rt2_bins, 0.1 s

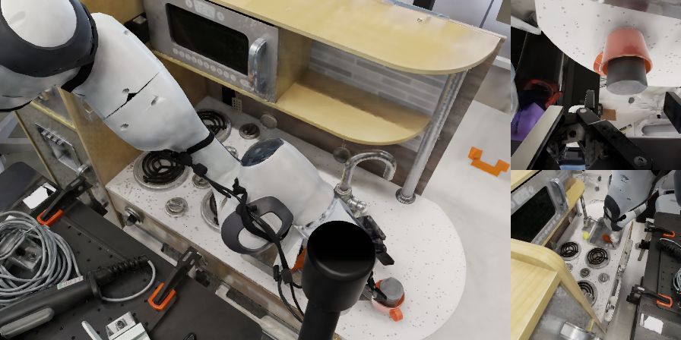R 564 -383 86, 18 -67 -72, 96 26 0, 69. Camera 153 -405 812, 51 38 -77, 60 -80 0

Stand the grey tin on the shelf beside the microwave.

0 128 127 126 128 128 128 52
